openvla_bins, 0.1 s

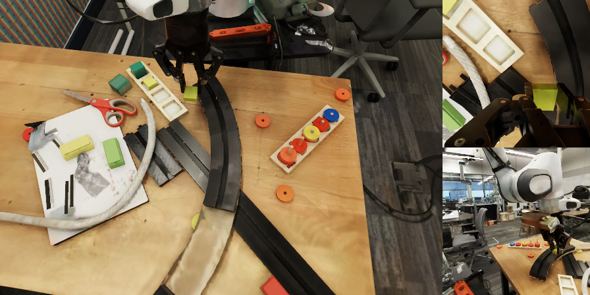R -63 -129 543, -3 61 79, 100 9 -3, 27. Camera 535, 0 -45 -89

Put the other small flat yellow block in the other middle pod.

119 122 131 128 121 115 0
